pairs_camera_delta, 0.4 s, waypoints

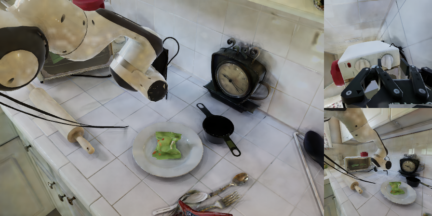R -136 -193 1086, -36 -43 83, -5 90 44, 48. Camera 659, 0 -74 -67

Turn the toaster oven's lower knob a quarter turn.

position x=+9 y=+7 z=-66 rotation rx=-0.4 ry=-0.4 rz=-0.5 grip=+39
